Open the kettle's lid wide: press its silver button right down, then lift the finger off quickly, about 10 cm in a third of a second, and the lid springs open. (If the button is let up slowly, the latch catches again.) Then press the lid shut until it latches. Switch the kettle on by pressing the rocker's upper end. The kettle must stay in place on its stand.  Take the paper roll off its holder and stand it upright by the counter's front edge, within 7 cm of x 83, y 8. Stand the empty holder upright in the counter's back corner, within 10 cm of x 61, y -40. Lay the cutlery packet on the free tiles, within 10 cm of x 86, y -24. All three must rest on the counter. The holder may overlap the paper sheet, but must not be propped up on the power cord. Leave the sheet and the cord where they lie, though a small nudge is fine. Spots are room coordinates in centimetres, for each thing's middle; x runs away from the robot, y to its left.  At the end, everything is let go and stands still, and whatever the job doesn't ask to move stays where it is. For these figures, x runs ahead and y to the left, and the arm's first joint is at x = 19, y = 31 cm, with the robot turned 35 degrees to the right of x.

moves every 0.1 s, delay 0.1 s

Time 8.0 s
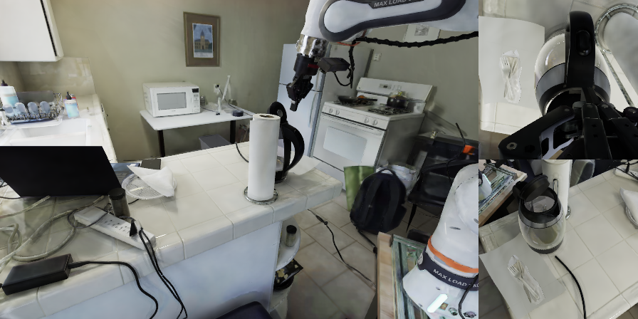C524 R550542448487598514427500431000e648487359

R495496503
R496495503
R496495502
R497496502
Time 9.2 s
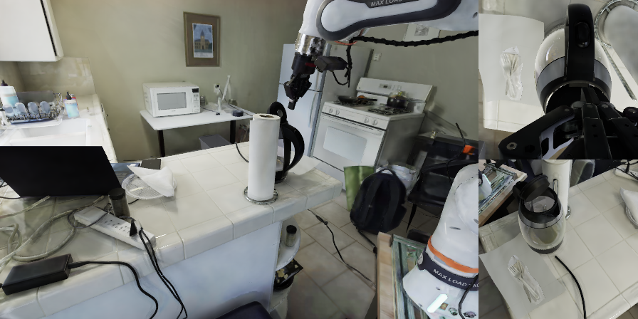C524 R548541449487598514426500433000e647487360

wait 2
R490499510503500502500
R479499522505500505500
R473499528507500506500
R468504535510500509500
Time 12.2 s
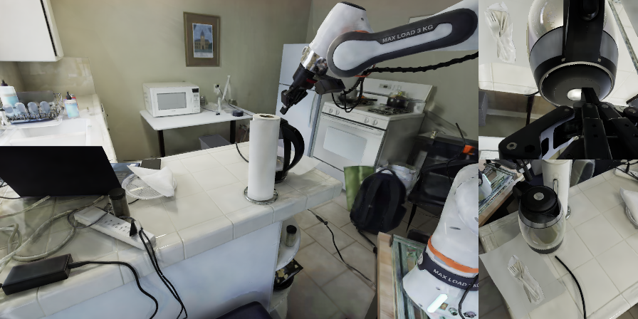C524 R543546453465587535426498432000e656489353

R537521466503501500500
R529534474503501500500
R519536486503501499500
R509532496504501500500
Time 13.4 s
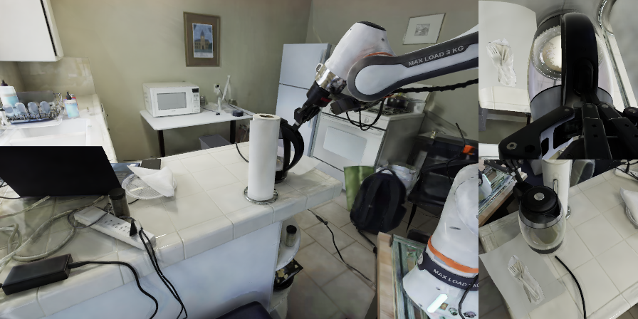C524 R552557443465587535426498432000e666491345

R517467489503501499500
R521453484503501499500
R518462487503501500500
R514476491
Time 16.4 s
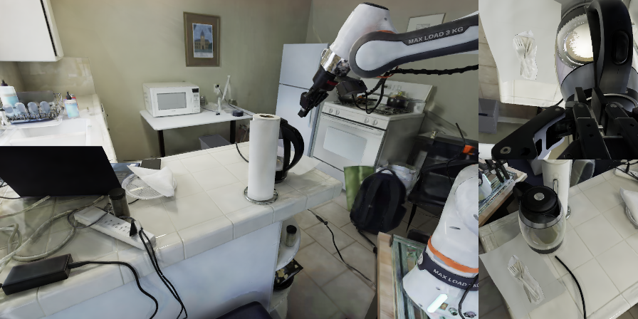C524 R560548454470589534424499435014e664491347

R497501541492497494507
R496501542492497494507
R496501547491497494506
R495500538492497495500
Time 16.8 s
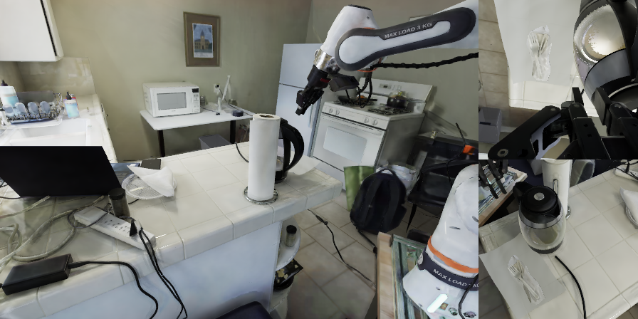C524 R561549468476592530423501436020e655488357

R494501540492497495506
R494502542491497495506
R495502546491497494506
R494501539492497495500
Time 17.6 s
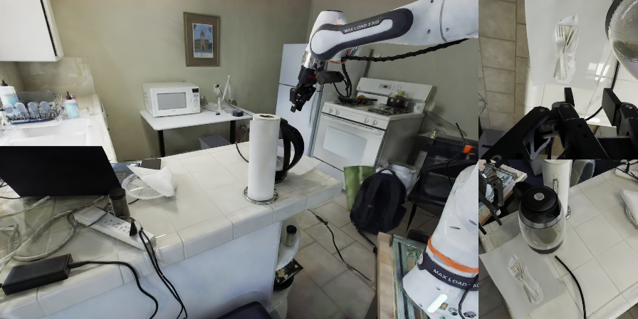C524 R563553491486597519422501437036e636490375

R489516535490496494511
R487523532489496493511
R487529532487497492509
R487523527489497493500
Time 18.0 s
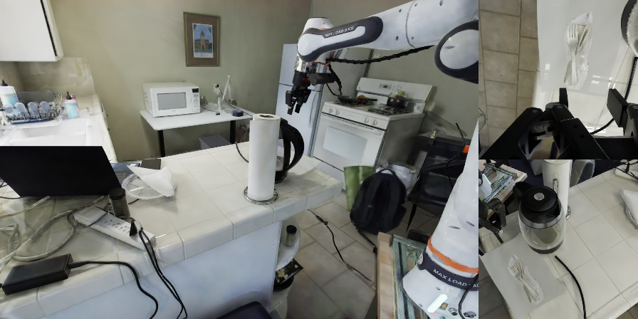C524 R563558499492599512422501438046e627494385

R485529521489497493511
R484533514489496493511
R483538510488496493509
R485530507490496495500
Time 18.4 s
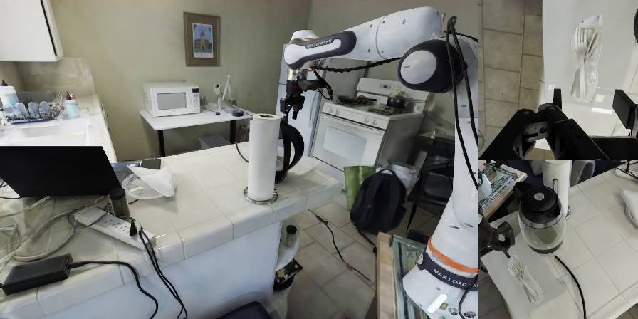C524 R562568504500600503421502438057e618501396

R485532503490497495518
R485534499489497495518
R484536495489497495516
R484530495490497496507
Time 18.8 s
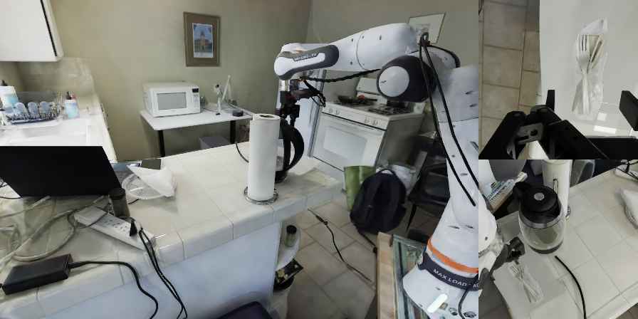C524 R560581505508599494422502438076e611509403

R484528495491498496500
R485523495491498497500
R486520495492499498500
R487517495493499499500
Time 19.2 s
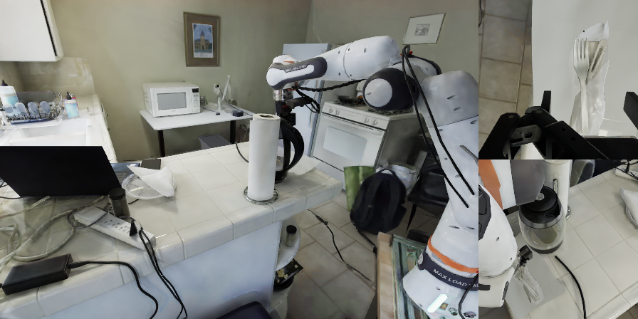C524 R559590505513598488422503437076e608514407

R487513495494500499500
R488510494494500500500
R487508494494500500500
R488507494495500500500
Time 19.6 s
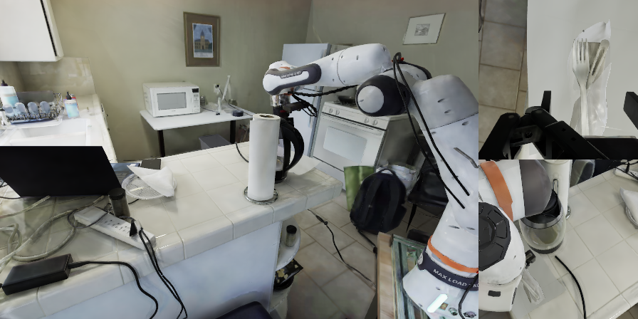C524 R558595504516598485422503437076e605518410

R488507494495500500500
R488507493495500500500
R488505493495500500500
R489502494496500501500
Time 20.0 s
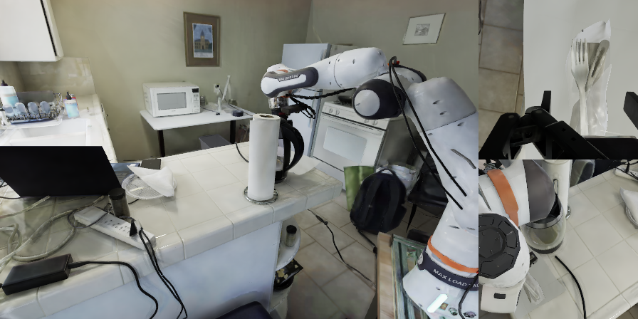C524 R557597504517597483422503437076e604521411

R490500495496500501500
R490498495496500502500
R490497494496500502500
R490498494496500502500
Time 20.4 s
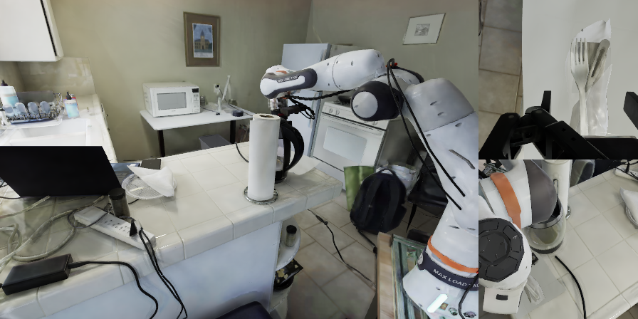C524 R557598504517597482422503437076e604522412

R491498496
R494499498
R497500500
hold
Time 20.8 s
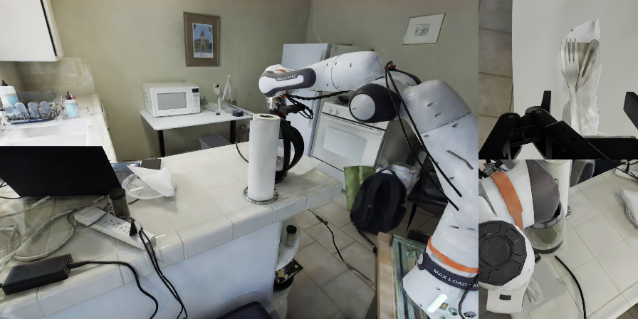C524 R555598503516597480422500437076e603524413

hold
hold
hold
hold
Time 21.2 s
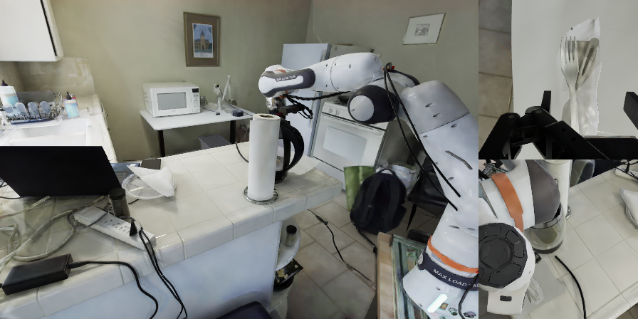C524 R555598503516597479422500437076e603524413

hold
R501514498
R502529496
R503538496501500500500
R503542496
R503535496
R503527496
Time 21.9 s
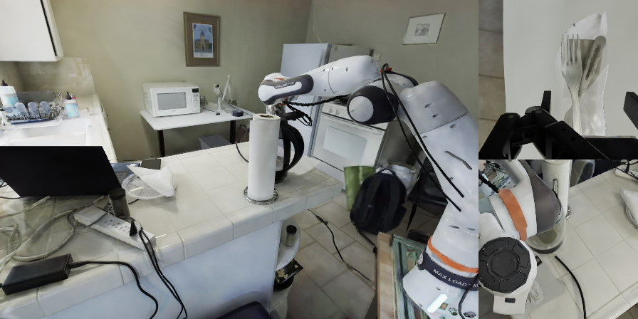C524 R555608502516596479422499437076e603525413

R501516496
R501508497
R500504498502500500460
R500502498502500500460
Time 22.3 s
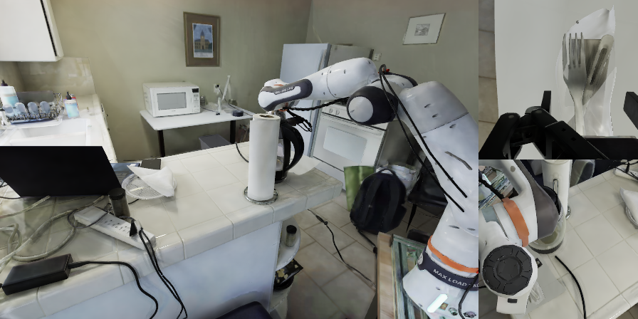C524 R556612502516596478422499438074e602525413

R500502498502500500460
R501502497501500500460
R502500497501500500460
R504498497500501500460
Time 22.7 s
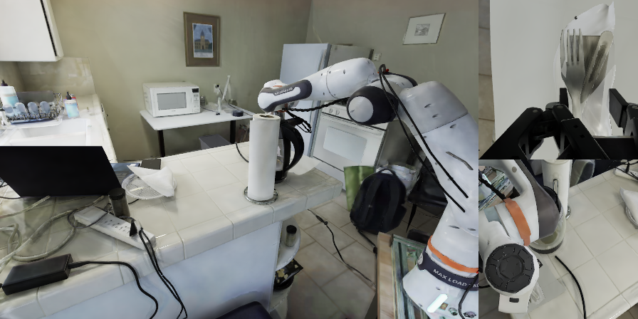C524 R555613502516597480422500437036e602524413

R504497498500501500464
R503498499500501500473
R501499500500500500483
R499501500500500500486
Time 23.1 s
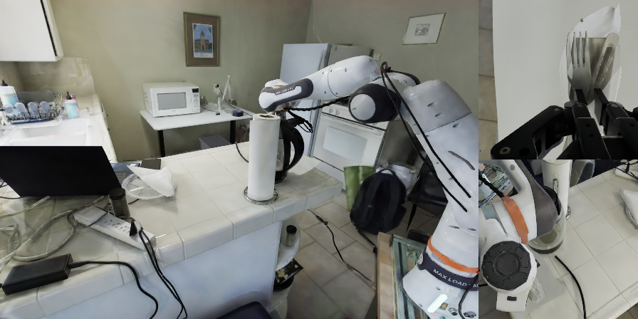C524 R556612501516597480422500438015e603523412

R498501500500500500486
R499501501500500500486
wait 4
R499488501
R499476501
R499456501
R500440499
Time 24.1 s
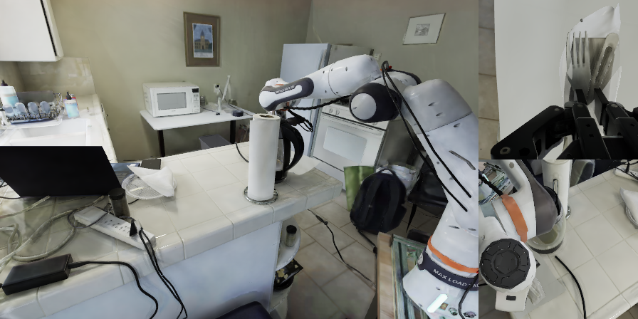C524 R556610502515597480422500438015e603522412

R500450498
R501467499
R502486499
R503498500
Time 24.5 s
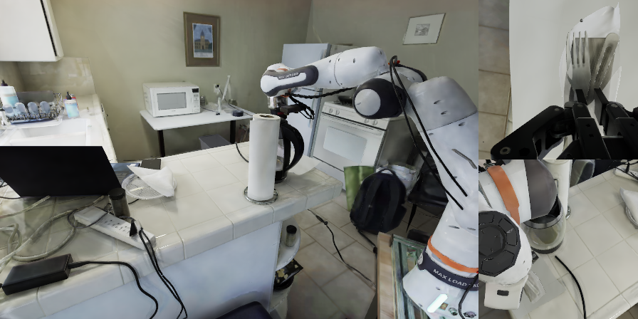C524 R555596501514597481422499437015e604520411

R504501500
R503501500
R503500502
R501500503
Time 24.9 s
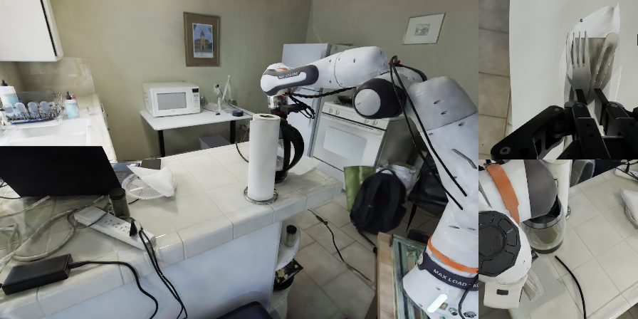C524 R555596501515597480422499438015e604520411

R500500504
R500500503
hold
hold
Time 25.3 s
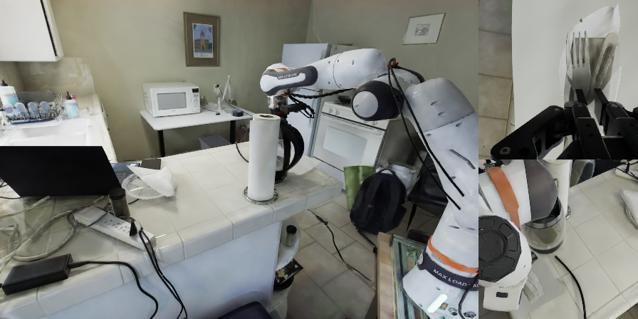C524 R556596502516597479422499438015e604522412

hold
hold
hold
hold
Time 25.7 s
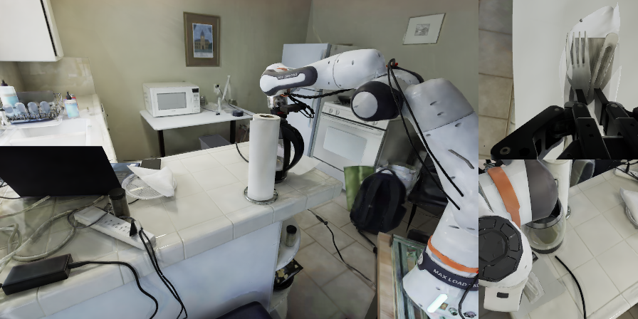C524 R556596502516597480422500438015e604522412

hold
R491496499502493504490
R482493499504486509490
R475489499505480513490
R474487498506477516490
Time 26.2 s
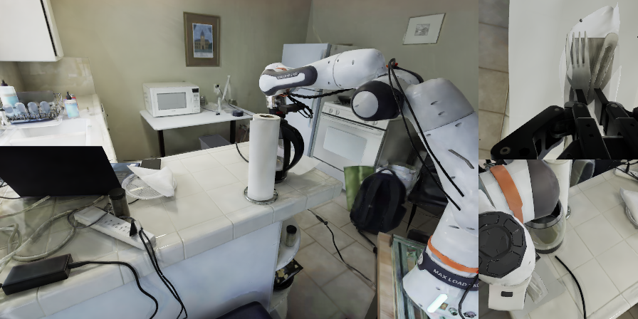C524 R552596502513597482426498433015e604521411

R475486495506475517490
R476487493506475517490
R476488491505475518490
R475489491505475518490
